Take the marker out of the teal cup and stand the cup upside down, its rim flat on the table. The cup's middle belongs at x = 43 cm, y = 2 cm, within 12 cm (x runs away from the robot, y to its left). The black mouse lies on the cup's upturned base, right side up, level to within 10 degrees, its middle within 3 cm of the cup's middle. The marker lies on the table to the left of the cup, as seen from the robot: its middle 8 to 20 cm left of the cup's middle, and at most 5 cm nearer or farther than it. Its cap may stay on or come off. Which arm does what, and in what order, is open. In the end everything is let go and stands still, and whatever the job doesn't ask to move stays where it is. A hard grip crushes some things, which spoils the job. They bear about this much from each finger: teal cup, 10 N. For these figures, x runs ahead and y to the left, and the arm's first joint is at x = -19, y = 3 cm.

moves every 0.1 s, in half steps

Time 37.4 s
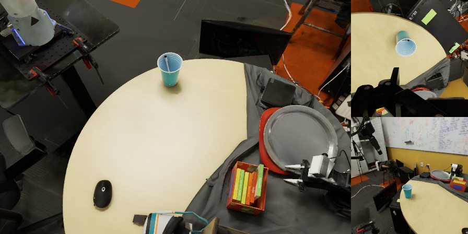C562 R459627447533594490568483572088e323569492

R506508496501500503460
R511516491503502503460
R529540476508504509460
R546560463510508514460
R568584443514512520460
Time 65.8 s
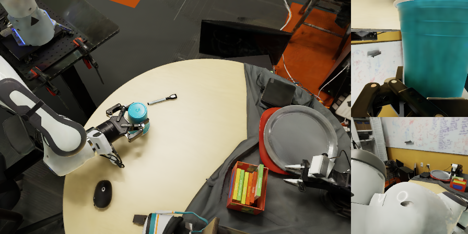C562 R471719371574516565435497576078e359626390

R480498483495498496500
R484496486
R486496487
R485494489
R486494491
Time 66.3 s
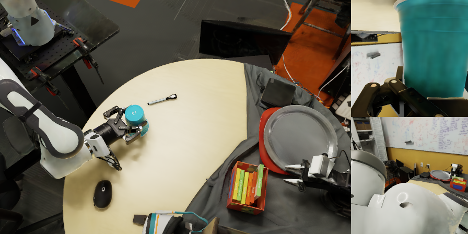C562 R468720369574518565434498575078e358626390

R486494491
R488494492
R489492494
R491492495
R493492496
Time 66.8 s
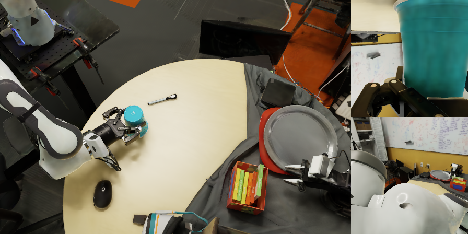C562 R468720369574518565434498575078e358627390

R493492496499500496510
R493492496499500496510
R496492499499500496508
R500492500
R502494501
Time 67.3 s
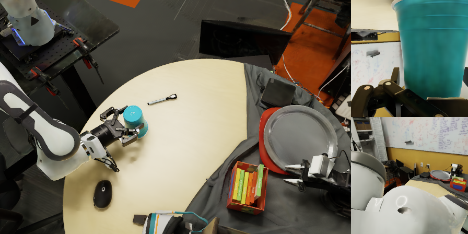C562 R466720368574517565434500575088e357627389

R506496502
R506496502
R504498501
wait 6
R494490494
R487480489497500501500
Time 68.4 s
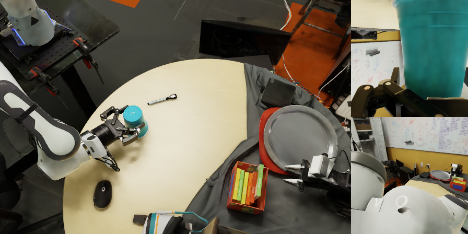C562 R467719368574516565434500575088e357626390

R471454480495498503500
R456430473492496504500
R443414464487492508500
R434406457483488513500
R436434434464478524500
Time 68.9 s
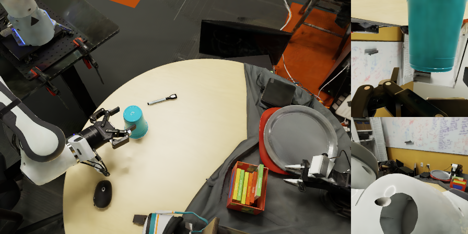C562 R460709361573521566432505573088e354621391

R441462412447468533500
R446490385426460543500
R451504363414452547500
R456510350405448550486
R456508342403446550486
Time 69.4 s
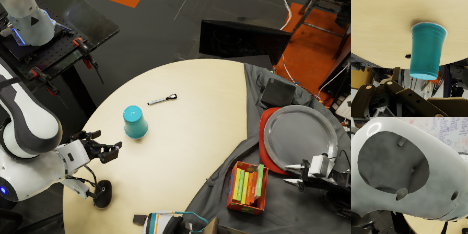C562 R448708338545567559413516547080e363615394

R454506337401446549489
R453506332400446546500
R457508346408450541500
R459508364418454536500
R470522408440466528500
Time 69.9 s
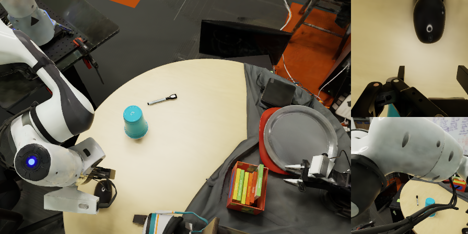C562 R440713309509598517401507510074e375613397

R479538444455474521500
R485538476472482514500
R490532492480488508500
R494512498488494504500
R496496499491496501500
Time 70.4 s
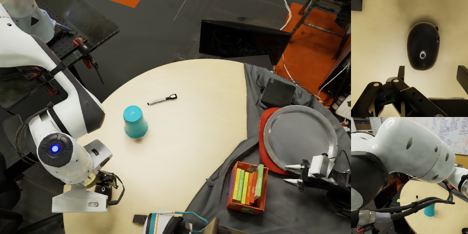C562 R438721304500600503400500500074e378613398

R498486499493498502500
R498484499496498501500
R499482502
R499482502
R499484504
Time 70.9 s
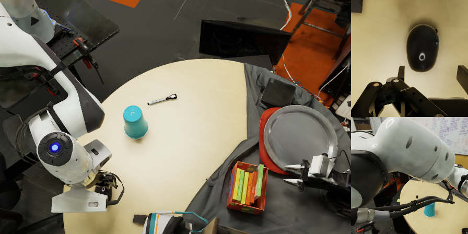C562 R438720304500600501400500499074e378613399

R500488506
R500492506
R501498504
hold
R502504501
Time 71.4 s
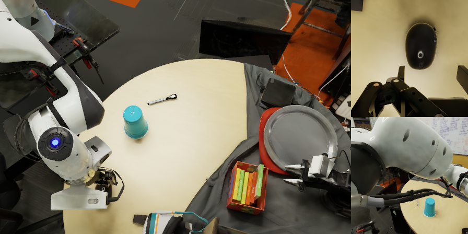C562 R437719305499600500400499498074e378610400

R503504499
R504502499
R505502497
R503502497
R503502497
